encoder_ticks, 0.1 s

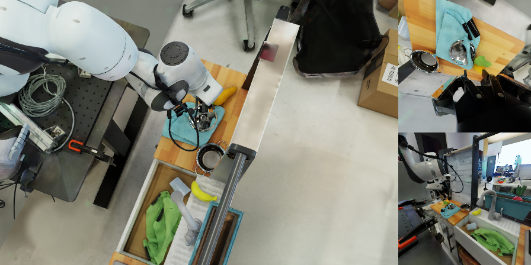R joints 0 48 10 -114 -57 177 40, 593 184 96, 27 10 -96, -38 93 -1, 45. Camera 704 -201 1215, -9 23 -97, 93 38 0
2043,2593,2166,754,1399,4057,2501,45

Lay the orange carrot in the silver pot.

1941,2653,2264,792,1377,4061,2310,58
